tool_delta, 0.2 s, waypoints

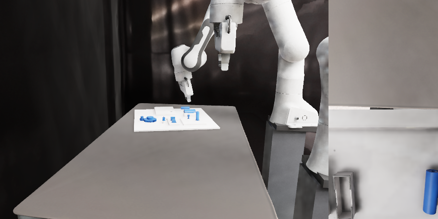R 129 296 1469, 21 98 1, -10 1 100, 31. L 166 59 781, -1 100 2, 12 -2 99, 78. Camera 374, 0 23 97, 100 0 0

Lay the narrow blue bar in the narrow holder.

R498534498500500499501
